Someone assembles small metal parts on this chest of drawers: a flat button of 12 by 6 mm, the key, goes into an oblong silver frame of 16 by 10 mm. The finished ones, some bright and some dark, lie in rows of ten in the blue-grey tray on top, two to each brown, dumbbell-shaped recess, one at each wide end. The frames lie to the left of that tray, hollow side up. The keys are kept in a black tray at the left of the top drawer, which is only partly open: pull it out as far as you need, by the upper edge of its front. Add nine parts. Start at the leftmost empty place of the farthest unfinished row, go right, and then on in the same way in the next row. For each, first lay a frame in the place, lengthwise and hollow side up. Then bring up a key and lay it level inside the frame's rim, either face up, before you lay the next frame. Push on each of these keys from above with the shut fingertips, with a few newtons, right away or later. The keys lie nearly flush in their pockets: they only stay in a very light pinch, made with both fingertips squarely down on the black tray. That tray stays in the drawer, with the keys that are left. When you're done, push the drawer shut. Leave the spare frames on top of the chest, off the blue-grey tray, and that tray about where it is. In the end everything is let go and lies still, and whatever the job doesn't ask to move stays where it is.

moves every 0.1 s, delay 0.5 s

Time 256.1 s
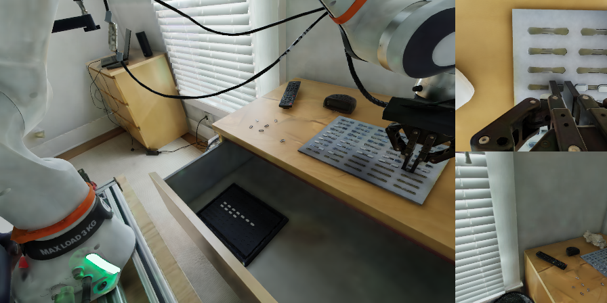C537 R586599342499600500434499575011e482477325

R502501500
R502501500
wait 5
R500500500500501500507
R500500500500501500507
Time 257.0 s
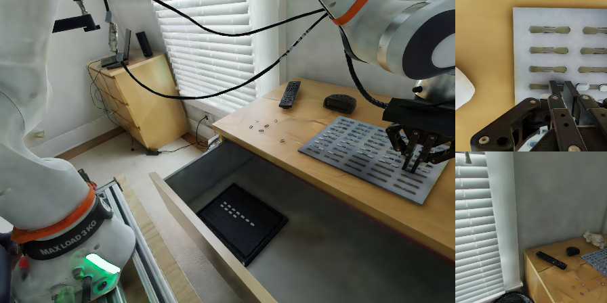C537 R586599342500600500434499575011e483477325

R500500500500501500505
hold
R500498500
R500495500
R500495500500501500482
R499496500500500500482
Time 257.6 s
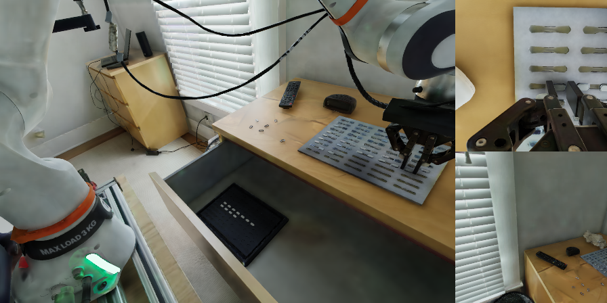C537 R586599342500600500434500575018e483477325

R498497500500500500485
R498497500500500501495
R498497500
R498497500
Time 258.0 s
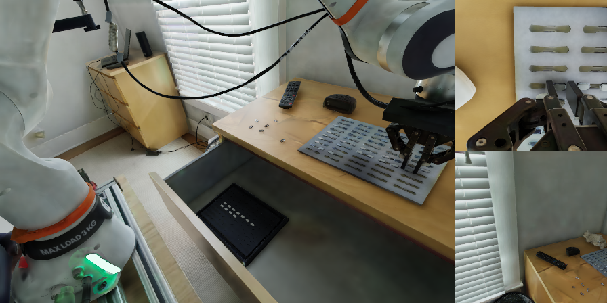C537 R587599342500600500435500576015e483477325

R498497500
R497498499
R497498499
R497498499
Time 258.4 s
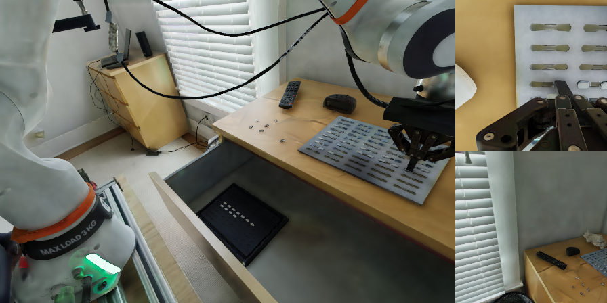C537 R587599342500600500435500576000e483477325

R497498499
R497500499
R497502500
R497505500
R497508500
R497508500
R497508500
R497508500
R497507500
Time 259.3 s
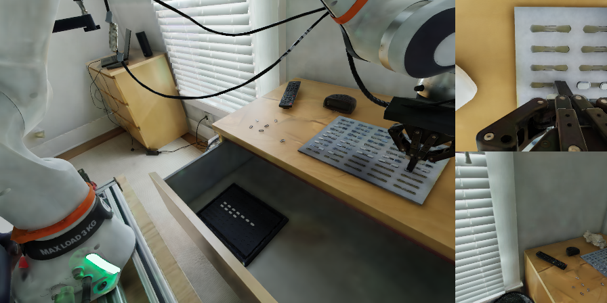C537 R587599342499600500435499576000e483477325

R498506500
R499504500
R500504500
R500504500
R500504500
R500497500
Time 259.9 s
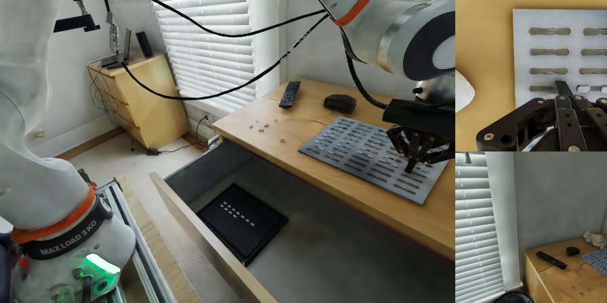C537 R586600342499600500435499576000e483477325

R500491500
R497479503
R494466505
R482466514500496499527
R469469522500493500527
R460477527499491500524
R456483529498489500514
R457487528498488499505
R457489526498487498500
R469489516498490498500
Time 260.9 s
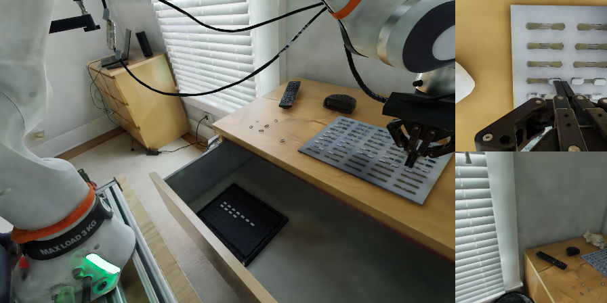C537 R585596344500600501434499575008e481475326

R470489515498490498500
R469489517498490497500
R466489522498488497500
R473489517498490497500
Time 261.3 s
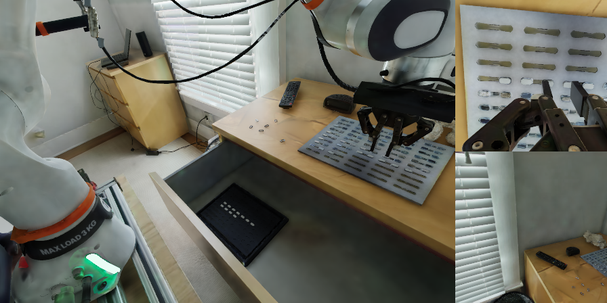C537 R572594356498600502427497569027e475468328

R471488518498490497500
R470488519499490497500
R466489522499489497500
R474489516499491497500
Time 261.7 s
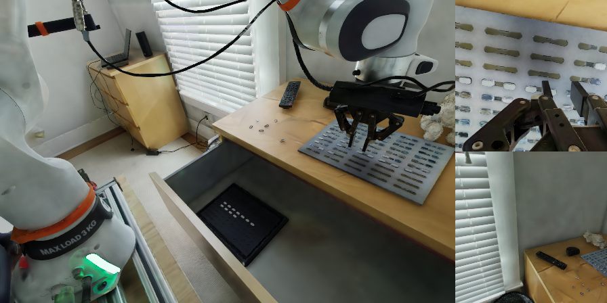C537 R563594362497600502422497563027e471464330

R473488517498490497500
R472488519498489497500
R468489523499488497500
R476489518499491497500
